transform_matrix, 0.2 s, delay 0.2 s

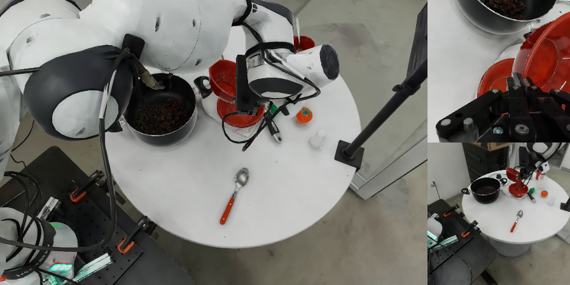R 624 -91 201, -7 56 -83, 73 60 34, 3. Camera 189 -379 956, 34 30 -89, 65 -76 0
matrix: -0.685 0.725 -0.074 0.624 0.575 0.600 0.556 -0.091 0.448 0.338 -0.828 0.201; gripper: 0.003

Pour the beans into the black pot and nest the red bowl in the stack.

matrix: -0.798 0.561 0.220 0.642 0.598 0.692 0.404 -0.121 0.074 0.454 -0.888 0.158; gripper: 0.000
